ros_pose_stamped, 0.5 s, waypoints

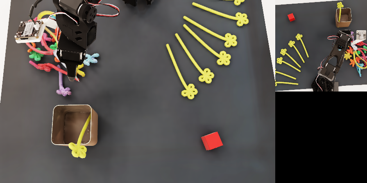R 228 -120 84, 33 -18 -93, -94 -1 -33, 24. Camera 385 14 561, -24 -1 -97, -4 100 0
pose: {position: {x: 0.2275, y: -0.1204, z: 0.0840}, orientation: {x: -0.688, y: 0.700, z: -0.182, w: 0.054}}
gripper: {position: 0.0240}

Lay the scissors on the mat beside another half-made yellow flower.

pose: {position: {x: 0.2010, y: -0.1379, z: 0.0712}, orientation: {x: -0.476, y: 0.874, z: -0.089, w: 0.044}}
gripper: {position: 0.0249}
